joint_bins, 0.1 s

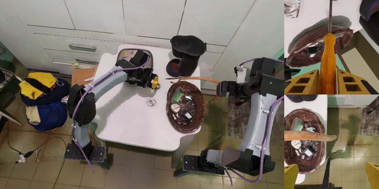R joints -14 78 98 -84 -6 -12, 273 -361 311, 44 0 -90, -1 -100 0, 93. L joints -34 110 97 -44 27 -107, 358 -25 195, 15 -65 -75, 87 -28 41, 20. Camera -138 8 965, 48 3 -88, 9 -100 1

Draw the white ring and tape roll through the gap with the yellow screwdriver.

128 128 128 128 128 128 255 128 119 123 128 129 128 0
